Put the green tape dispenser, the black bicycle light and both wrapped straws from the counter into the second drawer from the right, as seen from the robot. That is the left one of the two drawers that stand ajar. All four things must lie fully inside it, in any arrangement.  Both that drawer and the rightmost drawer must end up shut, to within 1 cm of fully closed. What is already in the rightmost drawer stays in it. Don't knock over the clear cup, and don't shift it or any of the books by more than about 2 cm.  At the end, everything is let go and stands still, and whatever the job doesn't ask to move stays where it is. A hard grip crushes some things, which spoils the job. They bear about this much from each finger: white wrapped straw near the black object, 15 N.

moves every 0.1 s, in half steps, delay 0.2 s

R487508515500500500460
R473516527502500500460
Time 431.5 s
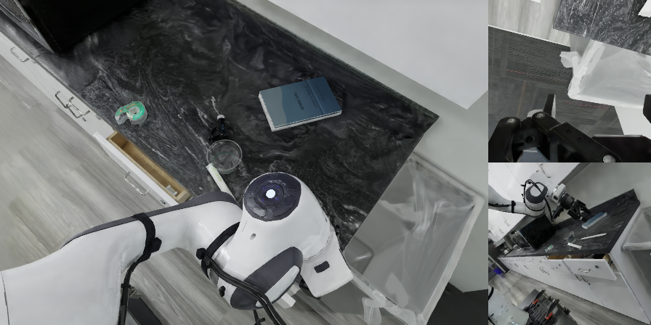C563 R543664280541591491537493593087e418566234

R442534558504502502460
R419550583506504502466
R398562606508506504476
R386570614510508504486
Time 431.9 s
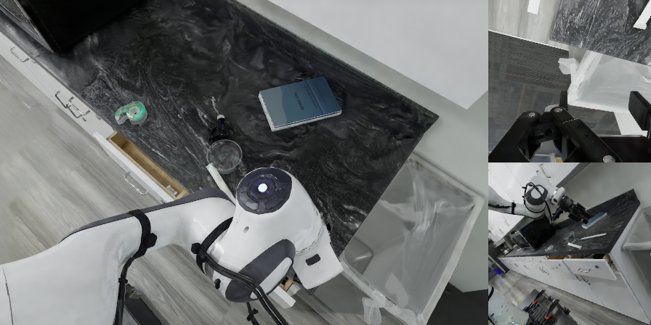C563 R537668287540591492537492593054e417566235

R382572616512508506500
R382574612514510505500
R380570606516512507500
R376566603516512507500
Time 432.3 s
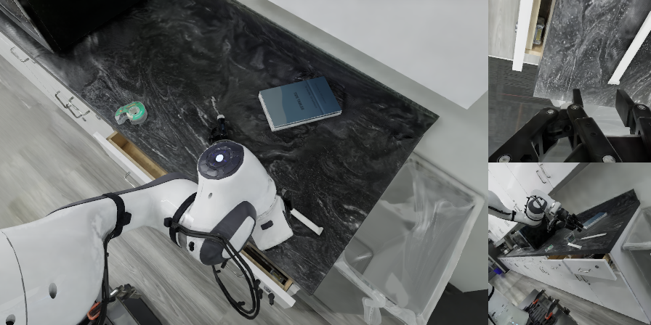C563 R518679305536593495540489591039e415566239

R368558599516512509500
R359550595518514509500
R349542590518514511500
R343536584518516511500
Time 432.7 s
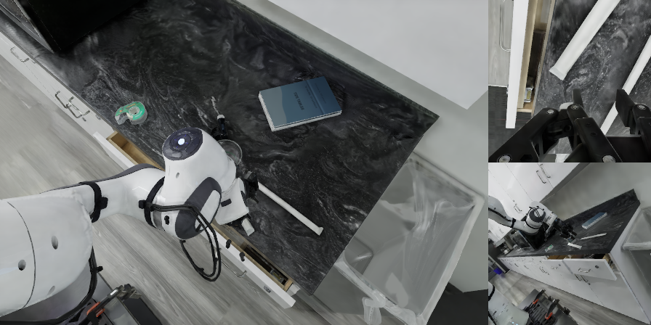C563 R498689322532595501545484588039e413567244

R337528574519516513500
R332520568519516513500
R328512560519514513500
R326506554519514513500
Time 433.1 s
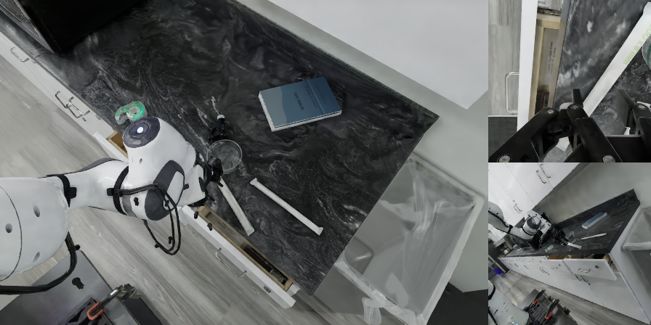C563 R474696335526596507551480584039e409567247

R326506552517514513500
R328508552517514513500
R336520556514514511500
R344530560512512510500
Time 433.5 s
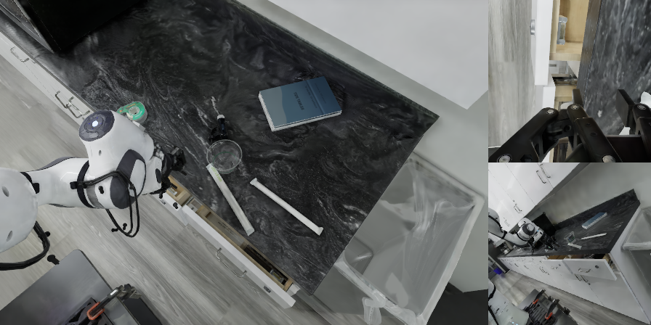C563 R447699345521597513556477580039e404567248

R370542561510510508500
R394552562508508506500
R432550557506508504500
R458544554504506502500
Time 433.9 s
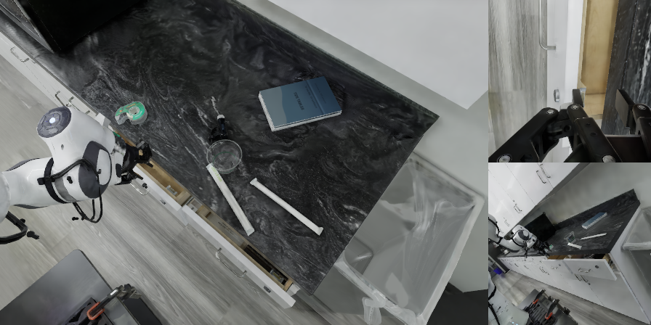C563 R423703352517597517560476576039e400568253

R484528543504506502500
R497514532
R503504524
R505498518
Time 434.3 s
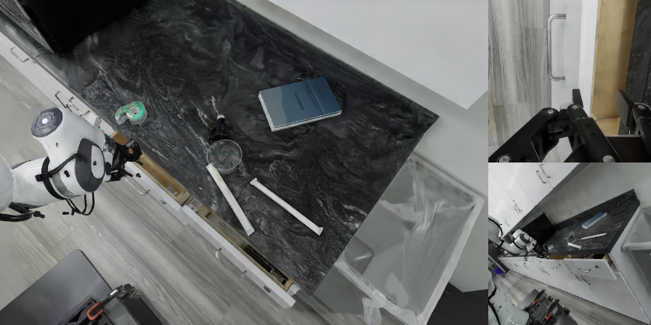C563 R418709357516597518562476575039e399571258

R505498516
R502498512
R502502508
R502502504
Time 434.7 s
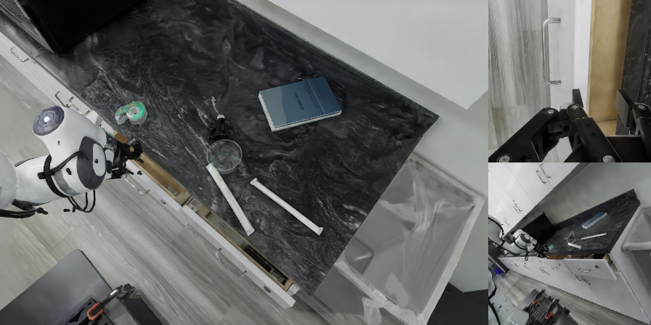C563 R418709359516597519563476574039e399571259

hold
hold
hold
hold
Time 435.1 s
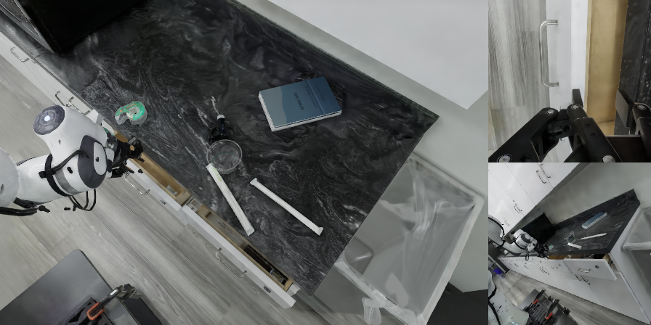C563 R418709359516597519563475574039e399572260

R502520500
R502542500
R502558500
R500566500
R498564502
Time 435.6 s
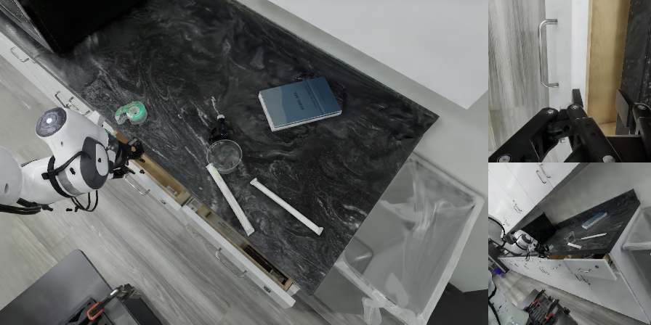C563 R419713359516597519563475574039e399573263

R496558504
R494548504
R494540504
R490528498
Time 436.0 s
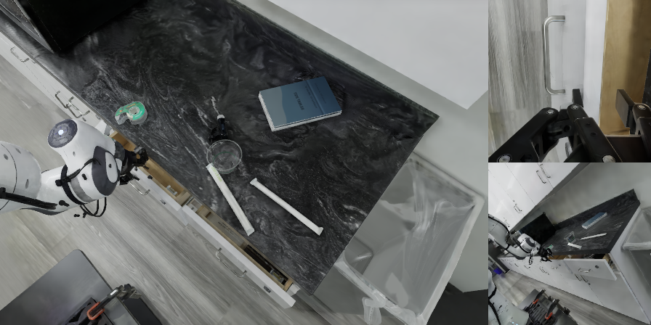C563 R419722359516597519563476574039e400577268

R486518493
R481508485498500500500
R477502479
R473498469494500502500e480486487
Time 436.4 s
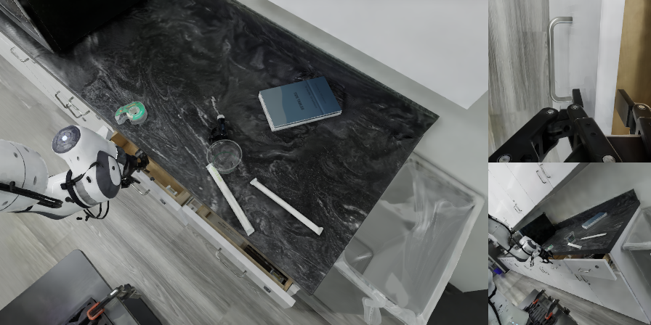C563 R417726358516597519563476574039e399580271

R466496457492500504500e481482479
R447494432484500513500
R433494408475498519500
R418492387469496523500
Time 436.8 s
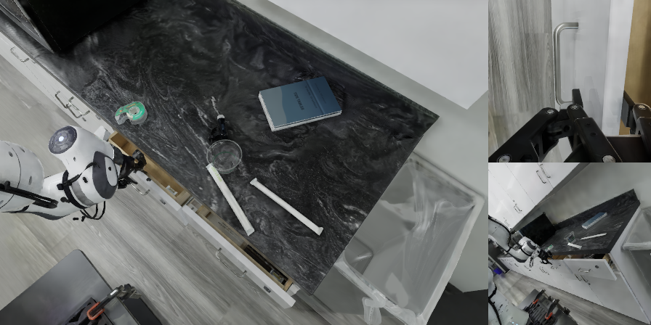C563 R415726357514597518564477573040e398579270

R405490373465494525500
R401492368471494521500
R401494366477494517500
R403494367484494511500
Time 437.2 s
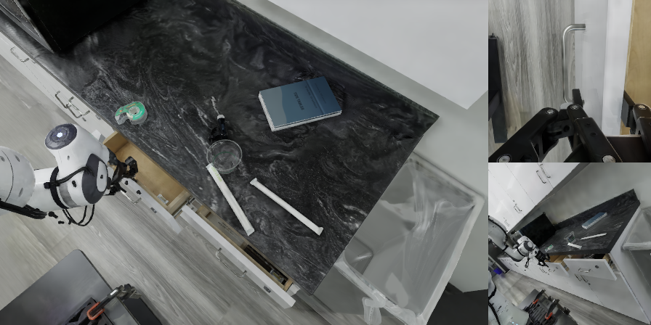C563 R406725347504600506566493575040e400576266

R405496367488494506500
R409496373490496504500
R414496379494498504500
R428496397
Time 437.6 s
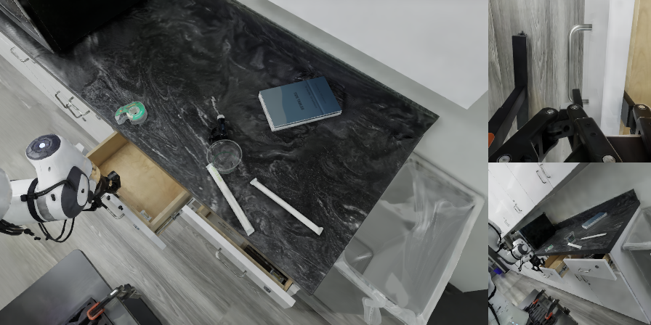C563 R394725333501600501564499576040e397572260

R441496412
R462496435
R476496455
R489496468
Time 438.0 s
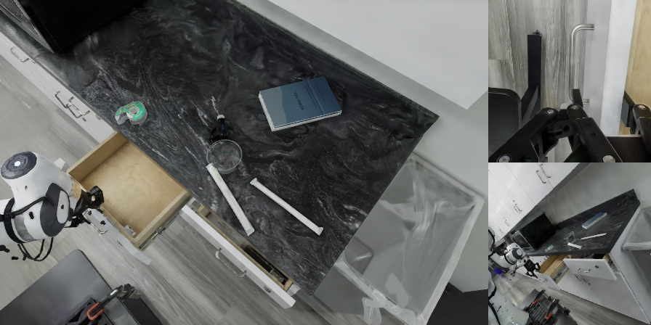C563 R385725323500600500564500577040e394569256

R493496474
R495496476
R495496476
R495496476
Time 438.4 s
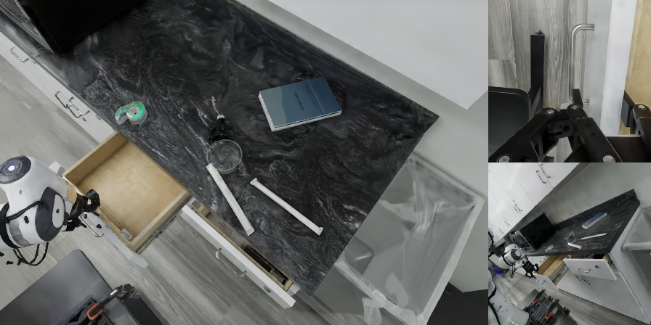C563 R384725322499600500564500577040e394568254

R495496478
R495496482
R498496488
R498496492
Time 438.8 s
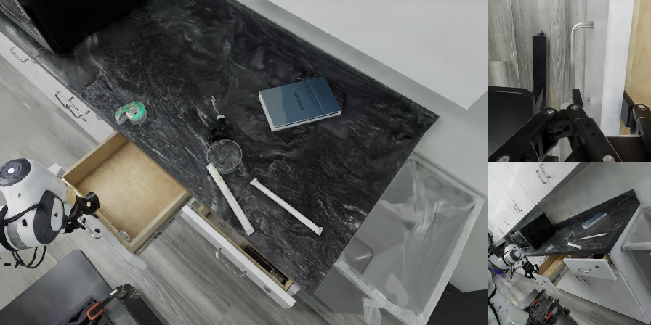C563 R384725320499600500565501576040e393568254

R500496494
R500496496
R500498498
R500498498
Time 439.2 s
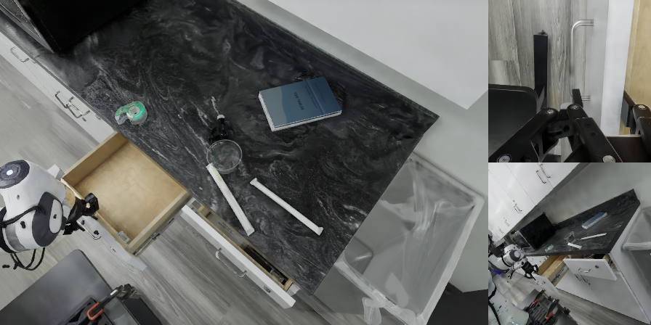C563 R384725319499600500565501576040e393568253

hold
hold
hold
R512480508
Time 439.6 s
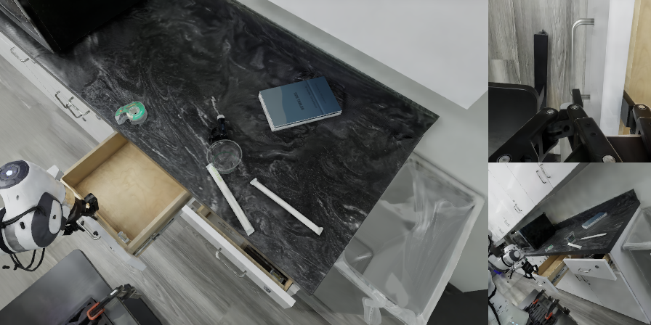C563 R384725319499600499564501577040e393567252

R523460515
R565436526
R603418536
R646416541
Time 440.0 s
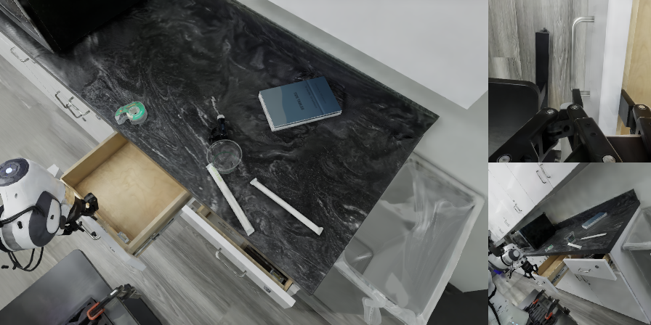C563 R386721319499600498564502577040e393566249

R668420542
R681432537
R683444535
R685454533
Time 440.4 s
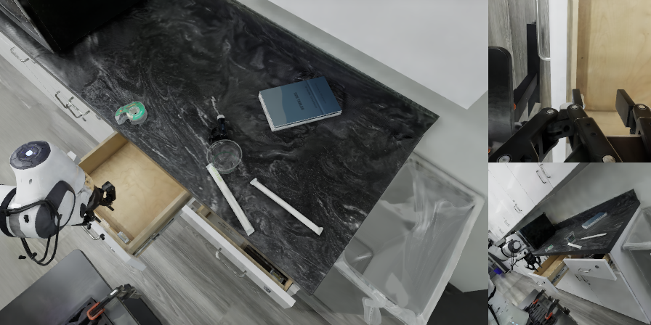C563 R407709323499600499564502577040e395563240

R685460533
R687466533
R691472533
R693478535
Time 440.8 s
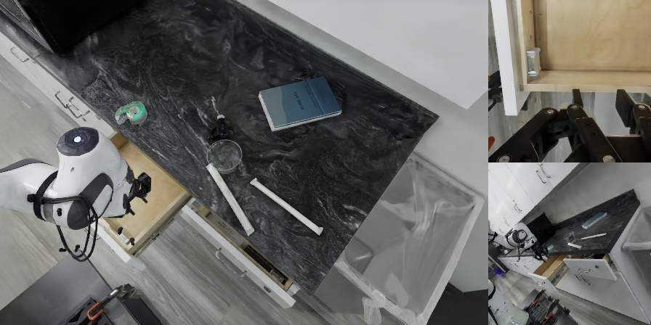C563 R433700325499600500564501577040e400563238

R697484535
R701488533
R705492531
R707496526496500498500
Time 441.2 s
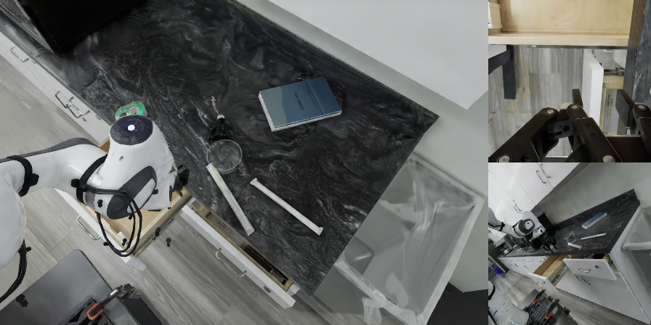C563 R458694327499600500564500577040e406565241

R711498524
R713508518
R715516510
R712536502
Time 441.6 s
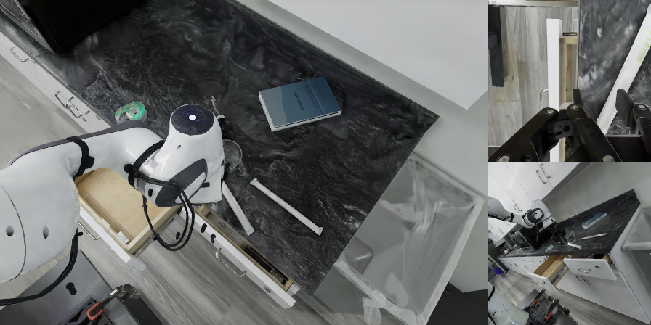C563 R485689329499600500563500577040e416569247

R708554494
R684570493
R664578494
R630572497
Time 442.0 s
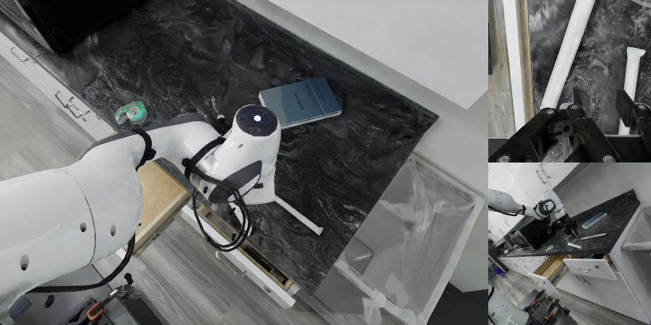C563 R510691327499600500563500577040e427577254

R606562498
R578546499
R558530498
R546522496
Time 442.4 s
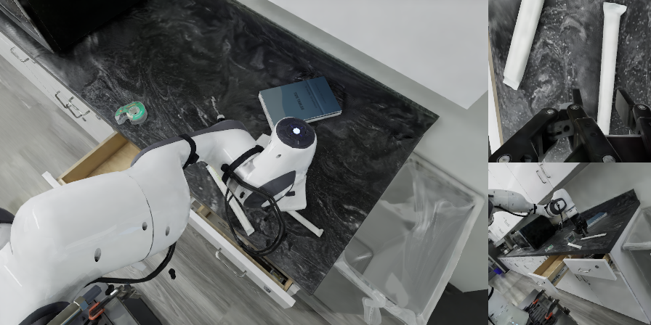C563 R522699327499600500563501578040e435585258

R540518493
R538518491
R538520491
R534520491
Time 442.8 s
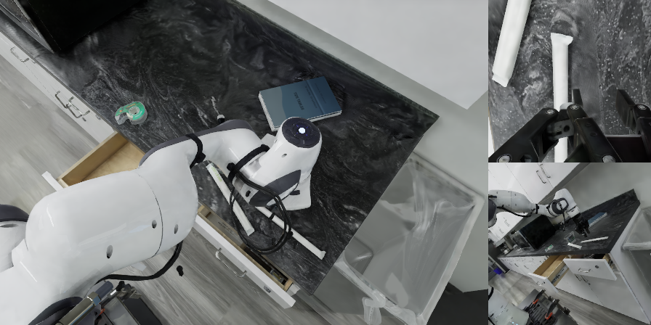C563 R523699328499600500563501578040e437587259

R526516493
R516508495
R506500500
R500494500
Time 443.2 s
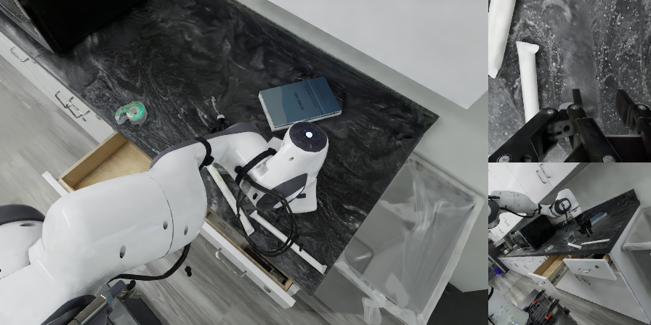C563 R528702327499600499564501577040e439590260

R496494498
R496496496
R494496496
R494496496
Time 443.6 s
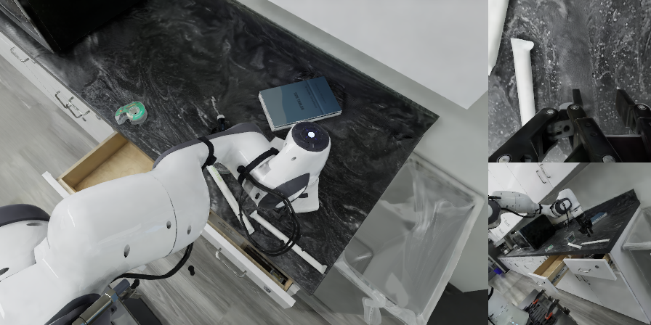C563 R528702327500600499564501577040e439590260

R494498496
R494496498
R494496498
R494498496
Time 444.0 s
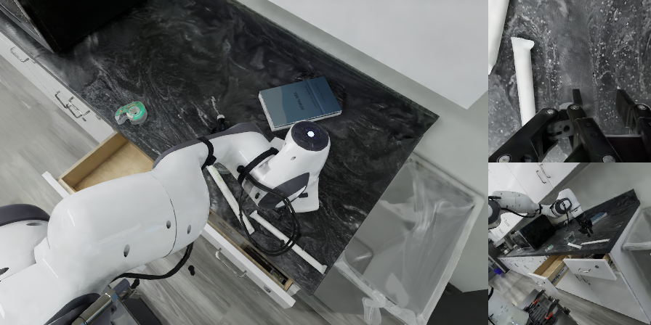C563 R528702327500600498563501577040e439590260

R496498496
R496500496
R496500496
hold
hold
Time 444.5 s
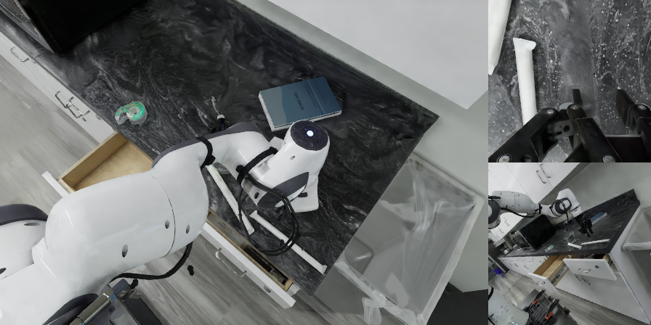C563 R528702327500600498563501577040e439590260

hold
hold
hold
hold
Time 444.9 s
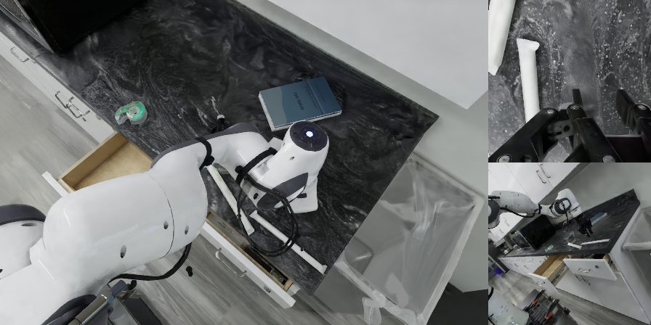C563 R527701326499600498563502577040e438588259

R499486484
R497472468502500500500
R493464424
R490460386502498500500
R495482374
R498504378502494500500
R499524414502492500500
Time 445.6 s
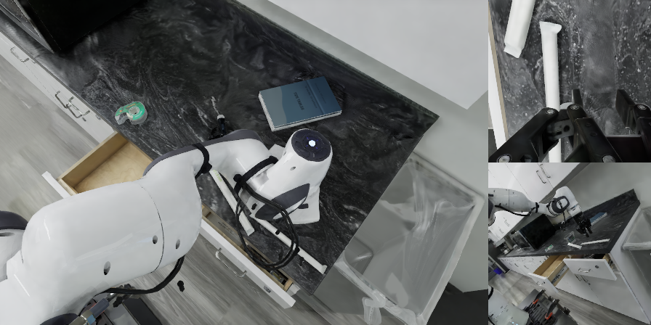C563 R527697314499600498565502576040e436584254

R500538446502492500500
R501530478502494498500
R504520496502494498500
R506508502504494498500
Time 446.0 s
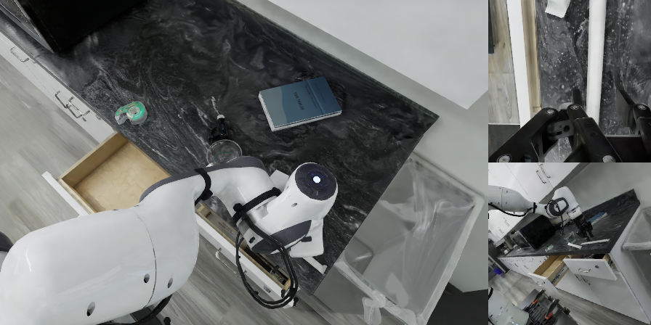C563 R527700302499600498564503577040e435580249

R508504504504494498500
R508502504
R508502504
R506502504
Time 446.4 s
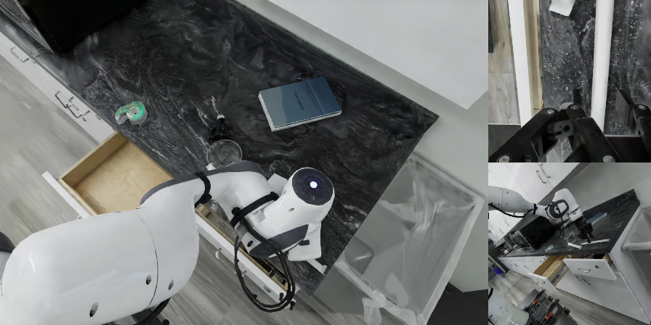C563 R527701302499600498563502577040e435580249

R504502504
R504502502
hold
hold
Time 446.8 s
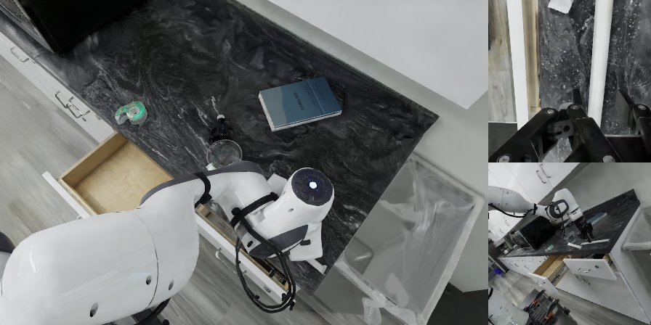C563 R527701302500600498562501579040e435580249

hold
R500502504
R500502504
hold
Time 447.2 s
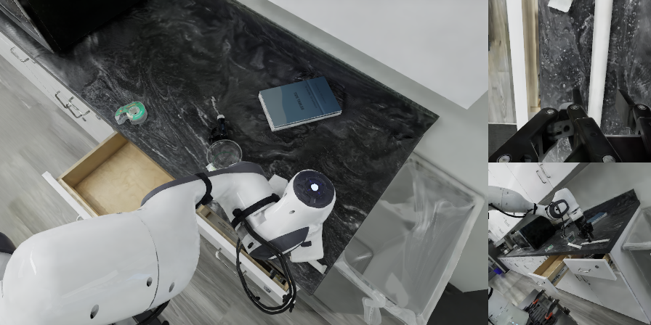C563 R527701302500600499562501578040e436580249

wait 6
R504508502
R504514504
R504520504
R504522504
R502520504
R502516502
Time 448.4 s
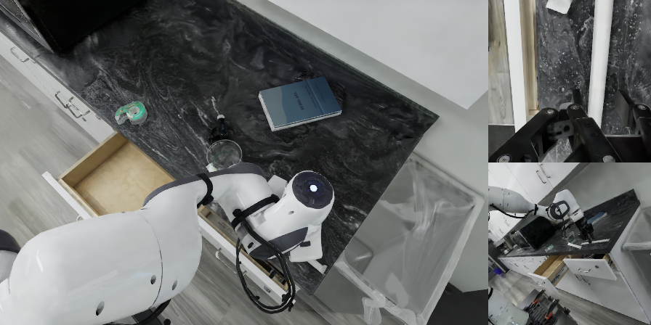C563 R527704302500600499562501578040e436581250

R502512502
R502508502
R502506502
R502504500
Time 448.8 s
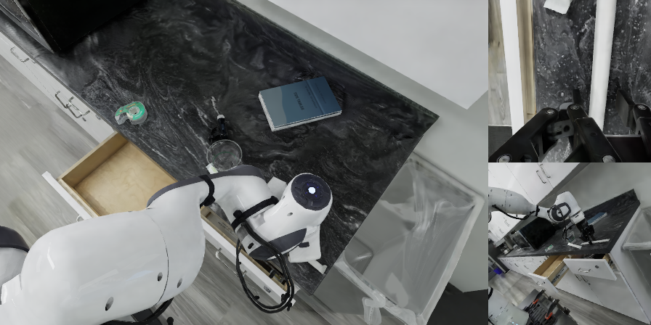C563 R527706303500600499562501578040e437582251

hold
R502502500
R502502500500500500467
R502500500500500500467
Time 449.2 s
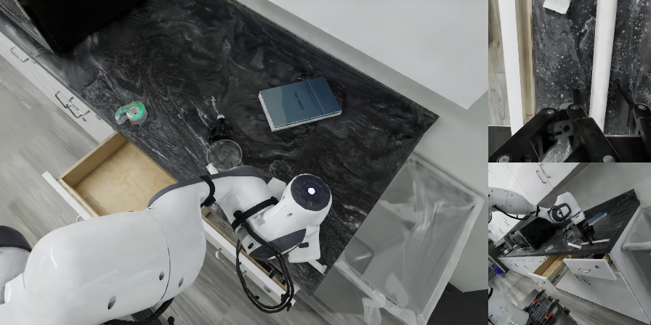C563 R527707303500600499562501578040e437582251

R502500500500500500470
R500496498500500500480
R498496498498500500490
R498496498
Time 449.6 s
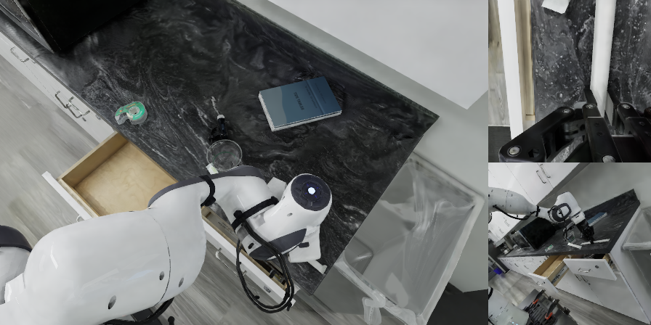C563 R527707303500600499562501578007e437582251

R498480498
R498464498
R498446496
R494430494
R490430490
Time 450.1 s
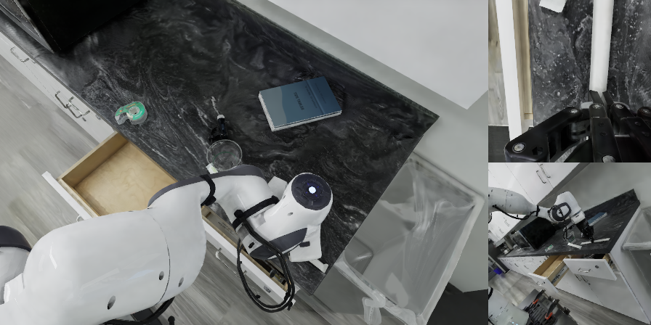C563 R528705303501600500562500578006e437581250

R488438488
R487458486
R487474486
R489486484
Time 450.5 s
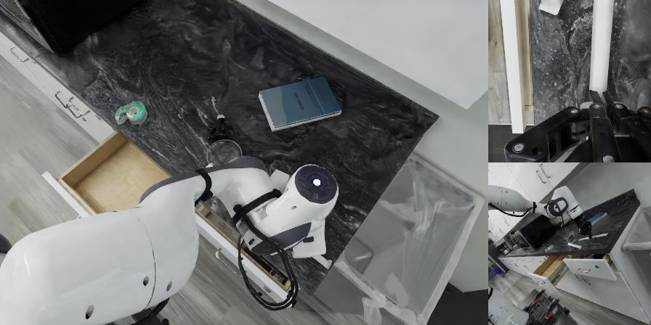C563 R528697304501600501562499578006e435579249

R489490484494500502500
R493490486
R496490490
R496494494
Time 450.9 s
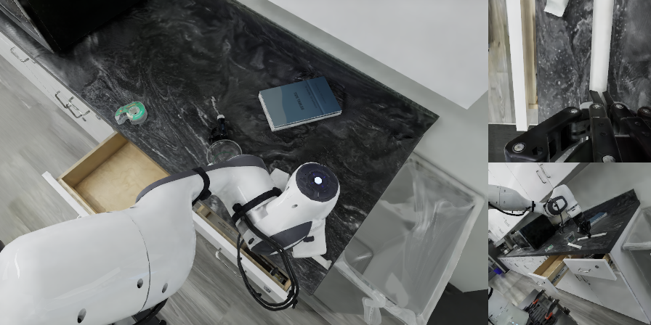C563 R527696303500600500562501579006e434579248

R496498498
hold
R498502500
hold
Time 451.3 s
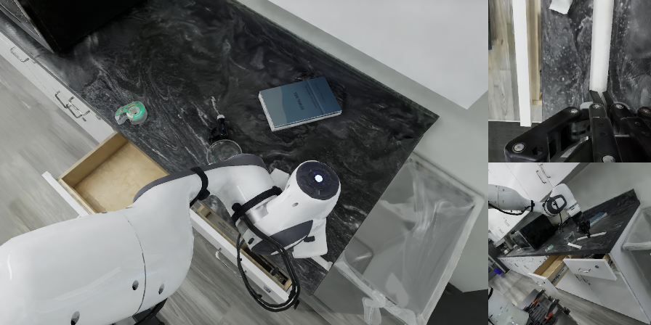C563 R527695303500600499562501579006e434578248

hold
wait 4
R480500507
R460502513
R417506529500502502500
